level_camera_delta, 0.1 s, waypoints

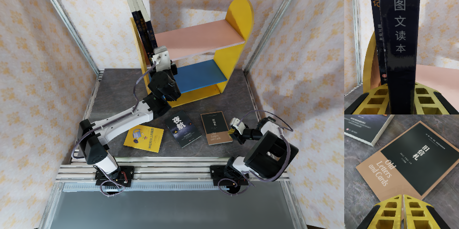R 331 789 316, -56 75 36, 55 1 84, 0. L -58 396 481, -33 -13 93, 94 -15 31, 15. Camera 854, 0 87 48, 100 0 0

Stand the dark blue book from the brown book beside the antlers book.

R499500500500500501500 L498511508498497500529
